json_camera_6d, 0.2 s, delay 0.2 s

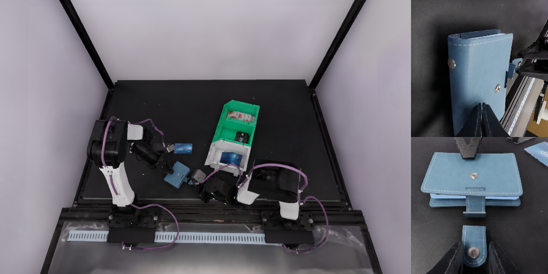R -43 204 980, -72 -11 69, 53 -74 43, 20. L -154 152 1001, 70 63 32, 52 -15 -84, 0. Camera 965, -2 -51 -86
{"right": {"position": [-0.043, 0.204, 0.980], "rotation": [-0.459, -0.668, -0.585, 0.526, -0.735, 0.427], "gripper": 0.020}, "left": {"position": [-0.154, 0.152, 1.001], "rotation": [0.480, -0.759, 0.440, 0.524, -0.155, -0.838], "gripper": 0.000}}

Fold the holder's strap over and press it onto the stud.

{"right": {"position": [-0.057, 0.182, 0.954], "rotation": [-0.452, -0.661, -0.598, 0.511, -0.742, 0.433], "gripper": 0.017}, "left": {"position": [-0.159, 0.157, 1.005], "rotation": [0.504, -0.744, 0.438, 0.542, -0.122, -0.831], "gripper": 0.000}}
